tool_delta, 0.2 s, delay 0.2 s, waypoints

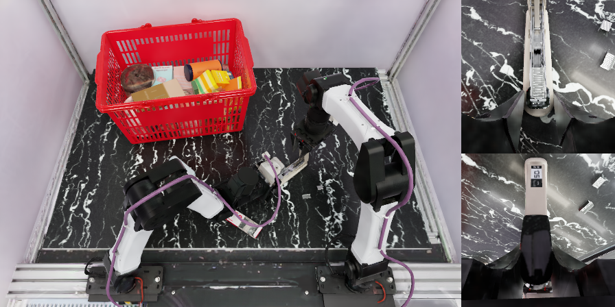R 191 839 509, 1 100 1, 62 0 -78, 27. L 122 938 455, 74 37 56, 60 0 -80, 37. Camera 957, -1 86 51, 100 1 0

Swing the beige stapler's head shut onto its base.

R448501545499498503494 L501500500500501500493
